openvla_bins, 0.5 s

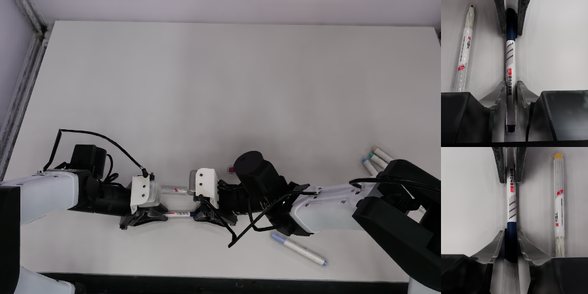R -45 141 785, -89 20 41, 1 -89 45, 13. L -124 141 785, 89 20 42, 2 88 -47, 9. Camera 780, 0 -46 -89

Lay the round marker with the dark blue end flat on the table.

128 128 128 128 128 128 0 128 128 128 128 128 129 0
